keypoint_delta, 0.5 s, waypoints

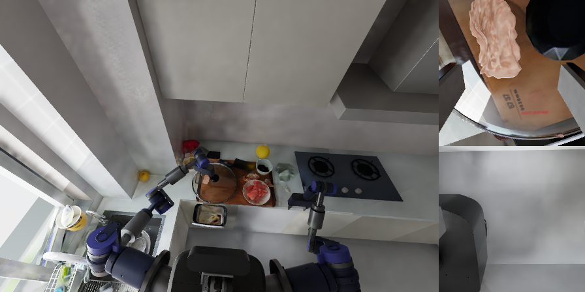R 511 1185 466, 0 100 0, 100 0 -8, 90. L -88 1167 695, 11 99 8, 91 -6 -41, 60. Camera 1311, 0 77 64, 100 -1 0

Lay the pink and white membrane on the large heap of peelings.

R501499502500500500500500500 L493505506503499499490501491
